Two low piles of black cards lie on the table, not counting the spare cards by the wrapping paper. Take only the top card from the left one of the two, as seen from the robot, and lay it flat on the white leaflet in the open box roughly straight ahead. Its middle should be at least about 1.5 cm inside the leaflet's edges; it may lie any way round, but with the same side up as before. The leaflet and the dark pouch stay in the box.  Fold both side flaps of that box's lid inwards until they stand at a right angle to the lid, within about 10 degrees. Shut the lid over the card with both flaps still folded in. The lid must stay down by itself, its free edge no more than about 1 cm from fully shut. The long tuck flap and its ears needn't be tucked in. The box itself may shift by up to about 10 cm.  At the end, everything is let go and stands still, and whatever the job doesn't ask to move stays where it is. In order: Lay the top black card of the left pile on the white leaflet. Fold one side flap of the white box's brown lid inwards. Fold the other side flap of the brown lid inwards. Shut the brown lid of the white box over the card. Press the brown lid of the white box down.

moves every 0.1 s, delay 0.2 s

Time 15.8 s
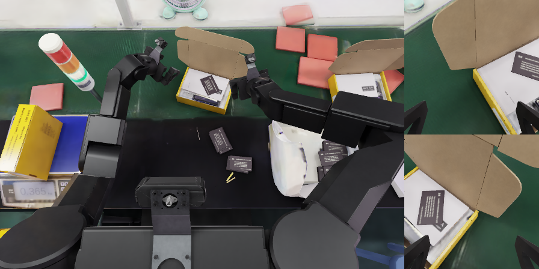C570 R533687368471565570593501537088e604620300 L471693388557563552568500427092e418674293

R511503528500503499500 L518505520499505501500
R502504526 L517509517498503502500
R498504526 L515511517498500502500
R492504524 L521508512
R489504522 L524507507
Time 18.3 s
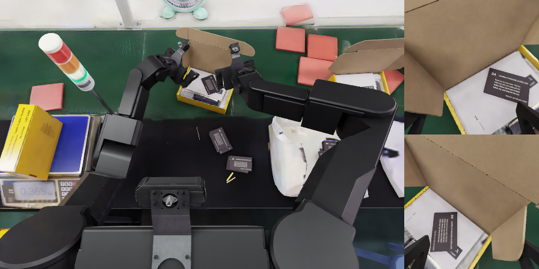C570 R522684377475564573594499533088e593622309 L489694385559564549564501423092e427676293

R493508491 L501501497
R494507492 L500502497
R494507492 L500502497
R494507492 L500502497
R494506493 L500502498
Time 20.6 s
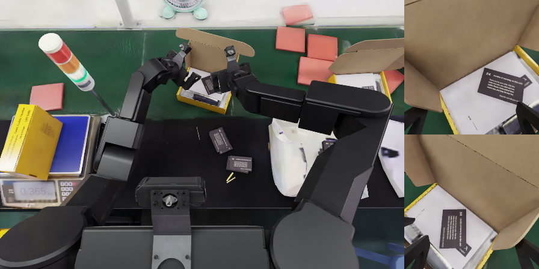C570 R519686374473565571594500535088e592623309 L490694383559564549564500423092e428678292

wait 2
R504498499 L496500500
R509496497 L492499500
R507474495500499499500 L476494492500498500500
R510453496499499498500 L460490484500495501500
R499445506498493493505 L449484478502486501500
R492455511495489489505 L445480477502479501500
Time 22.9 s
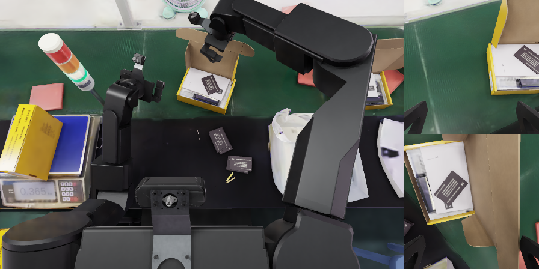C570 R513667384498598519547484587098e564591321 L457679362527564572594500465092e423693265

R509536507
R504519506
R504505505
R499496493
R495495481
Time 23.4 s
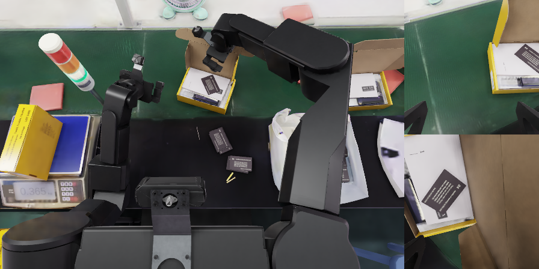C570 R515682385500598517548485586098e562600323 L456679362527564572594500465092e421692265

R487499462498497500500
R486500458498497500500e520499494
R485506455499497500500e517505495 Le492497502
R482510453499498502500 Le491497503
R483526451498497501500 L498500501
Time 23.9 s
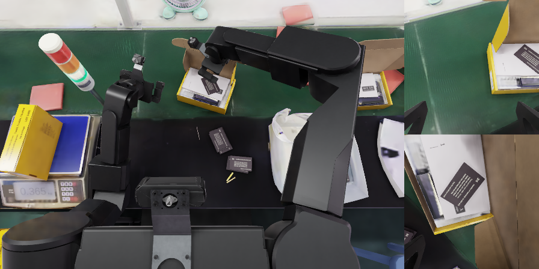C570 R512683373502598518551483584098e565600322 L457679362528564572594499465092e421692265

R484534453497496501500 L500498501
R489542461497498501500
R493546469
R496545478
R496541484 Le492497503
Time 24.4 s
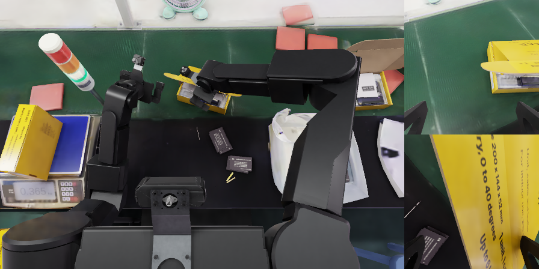C570 R506696354500599517551485585098e568608322 L456679361527564572594500465092e419692265

R497532493e495528499 Le490496503
R501525500e498525498
R502519505 L499498502
R502512510 L500497502
R502510509 L500498501
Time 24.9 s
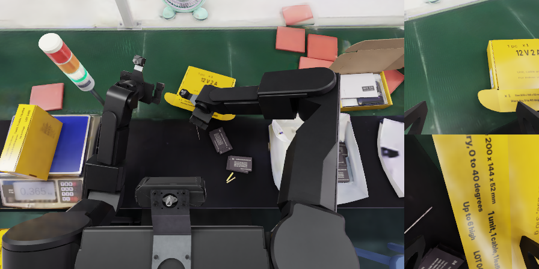C570 R504714346500599514548487587098e565621322 L457680361527565571593500465092e417691266

R502509509
R503493509
R504478509
R512466506
R515456504 Le492497502
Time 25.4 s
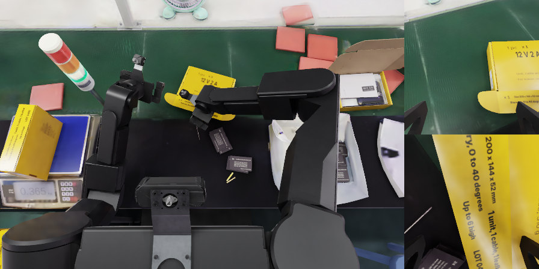C570 R504714346500599514548487587098e566621322 L457679362527564572594500465092e416691266

R516462505 Le491496502
R511472503
R504485501
R501489504
R501492506
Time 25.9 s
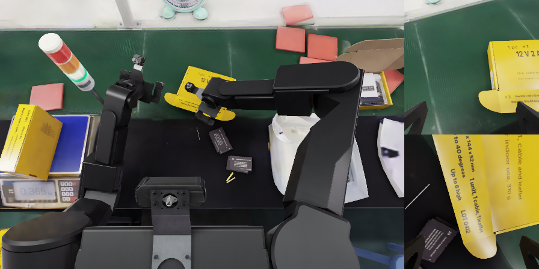C570 R510702345500599515549487586098e573613320 L456679361527564572593500465092e414690266

R501492507
R501492507
R501493506
R501496503
hold
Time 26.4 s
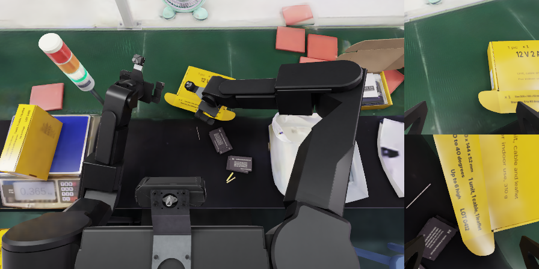C570 R510700346500599516549486586098e574612320 L456679361527564572594500465092e414690266

hold
hold
hold
hold
hold
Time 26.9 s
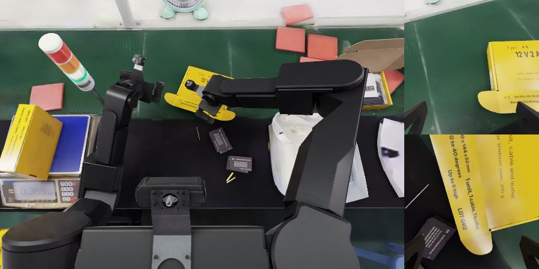C570 R510699346500599516549486586098e574612320 L457679361527564572594500465092e414690266

hold
hold
hold
hold
hold
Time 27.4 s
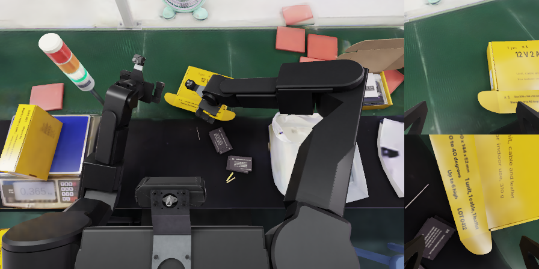C570 R510699346500599516549486586098e574612320 L457679361527564572594500465092e414690266

hold
hold
hold
hold
hold
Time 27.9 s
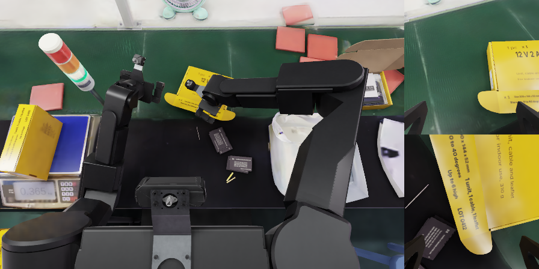C570 R510699346500599516549486586098e574612320 L457679361527564572594500465092e414690266

done
